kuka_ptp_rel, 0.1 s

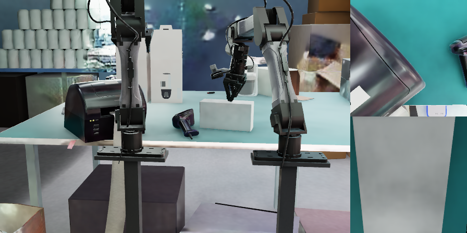R joints 18 119 108 -75 -8 -61, 389 -77 127, 3 15 -99, 98 -20 0, 94. L joints 13 78 98 -84 7 11, 277 273 307, 45 -2 -89, -1 -100 2, 94. Camera -1106 -31 369, 97 11 -21, 12 -99 -1

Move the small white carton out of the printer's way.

R: PTP_REL {A1 0.46, A2 0.46, A3 -0.67, A4 1.07, A5 0.01, A6 0.31}
